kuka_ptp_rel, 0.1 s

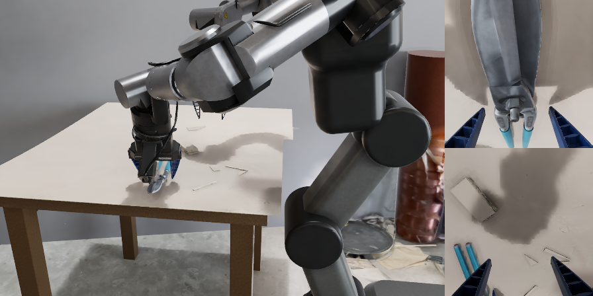R joints -65 -74 69 -118 96 -68 -121, 312 -170 131, 0 18 -98, -100 -4 -1, 66. L joints -58 40 -62 -80 -104 -59 126, 415 56 32, 5 -34 -94, 99 14 1, 69. Camera 113 1011 483, 13 -92 -36, -99 -14 0

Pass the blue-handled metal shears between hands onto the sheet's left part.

R: GRIP(65.5)
L: PTP_REL {A1 -0.67, A2 1.55, A3 0.61, A4 -2.46, A5 0.63, A6 -1.40, A7 -1.32}
L: GRIP(70.1)
